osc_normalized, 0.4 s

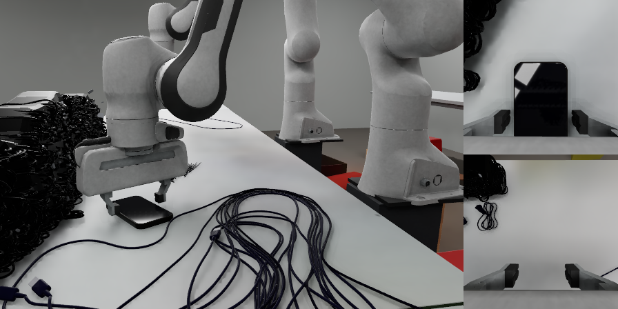R 490 -411 192, 0 -1 -100, 0 -100 1, 59. L 534 354 22, 0 0 -100, -85 -53 0, 78. Camera 468 1012 261, -16 -96 -23, -99 16 0

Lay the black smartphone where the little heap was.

[0.000, 0.000, 0.000, 0.000, 0.000, 0.000, -0.56, -0.001, 0.000, -0.022, 0.000, 0.000, 0.000, -1.00]
